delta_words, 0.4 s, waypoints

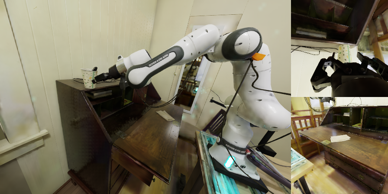R -272 138 555, -82 55 15, -18 1 -98, 88. Camera 435, 5 32 94, 99 -17 0

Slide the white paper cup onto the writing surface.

R left 51 down 8 away 8 tipnear 1 tipleft 1 close 1
